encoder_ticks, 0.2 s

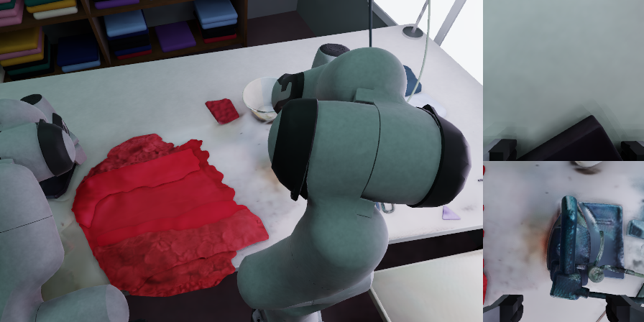R joints -5 -6 -20 -143 -3 137 4, 418 -420 241, 0 0 -100, 33 -94 0, 65. L joints 7 54 7 -88 -7 141 108, 675 389 13, 0 1 -100, -71 -70 0, 78. Camera -150 -72 979, 56 -13 -82, -22 -97 0
1994,1976,1823,422,2011,3608,2091,65,2133,2660,2123,1047,1963,3656,3271,78

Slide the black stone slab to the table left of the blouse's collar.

1994,1976,1823,422,2011,3608,2091,68,2148,2621,2137,977,1935,3683,3227,78
